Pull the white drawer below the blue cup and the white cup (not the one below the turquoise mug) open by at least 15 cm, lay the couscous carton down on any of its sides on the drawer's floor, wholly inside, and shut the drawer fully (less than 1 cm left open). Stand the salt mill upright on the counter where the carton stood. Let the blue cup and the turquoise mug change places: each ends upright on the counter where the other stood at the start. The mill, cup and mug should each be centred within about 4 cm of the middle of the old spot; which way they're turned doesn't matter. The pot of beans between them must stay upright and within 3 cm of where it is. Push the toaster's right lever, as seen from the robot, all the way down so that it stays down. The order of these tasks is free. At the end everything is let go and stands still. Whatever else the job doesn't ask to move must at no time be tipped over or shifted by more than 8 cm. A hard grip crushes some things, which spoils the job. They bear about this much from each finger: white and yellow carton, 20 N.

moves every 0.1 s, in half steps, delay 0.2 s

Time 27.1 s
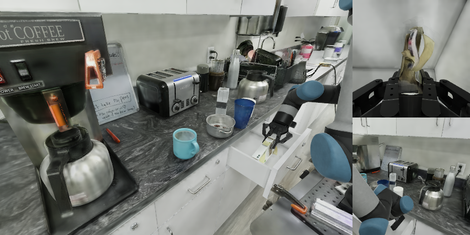C529 R603632409449574456565500424028

R510520509
R509518508
R509516508
R506510506500500500520
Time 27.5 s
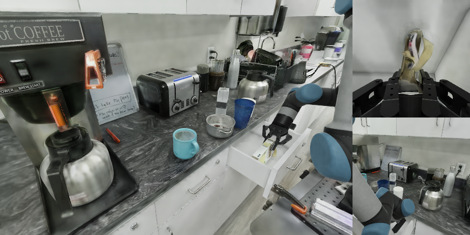C529 R605636410449574456565500424028

R504506505500500500520
R503502503500500500520
R501502502500500500508
hold
